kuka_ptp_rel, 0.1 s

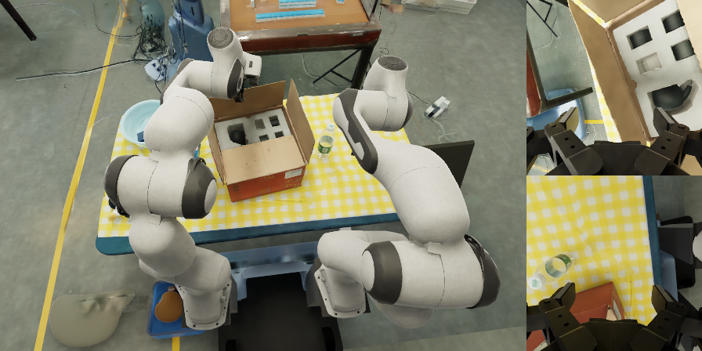R joints -5 -36 -3 -143 0 107 49, 356 -298 359, -1 3 -100, -98 19 1, 85. L joints -19 1 3 -114 -2 138 42, 623 60 373, 37 -13 -92, -90 19 -39, 85. Camera -194 36 1192, 48 -2 -88, -8 -100 -1

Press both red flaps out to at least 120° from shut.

R: PTP_REL {A1 0.02, A2 0.73, A3 0.58, A4 0.90, A5 0.40, A6 -0.26, A7 1.56}
L: PTP_REL {A1 0.25, A2 -0.80, A3 0.15, A4 -0.51, A5 -0.36, A6 -1.07, A7 1.72}
L: GRIP(85.0)
